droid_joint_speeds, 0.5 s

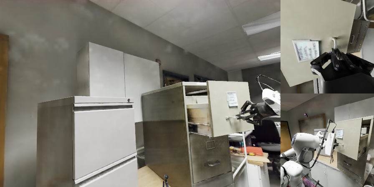R joints 3 -83 -50 -146 -45 147 -96, 261 -387 537, 90 -32 -31, -29 12 -95, 11. Camera 70 536 620, 73 -68 10, -68 -73 -5

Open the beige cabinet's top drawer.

[-0.29, -0.12, 0.10, -0.02, 0.35, -0.23, -0.25, 1.00]
